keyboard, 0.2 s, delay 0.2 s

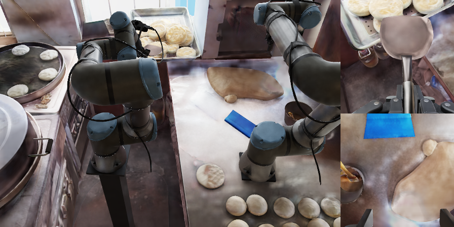R 471 799 1142, -3 100 5, -64 -6 77, 86. L -134 872 1232, 21 86 46, 91 0 -42, 18. Camera 1102, 0 71 70, 100 0 0

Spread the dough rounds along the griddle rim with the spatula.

L> d48 f19 s8 i4 q5 l1 x17
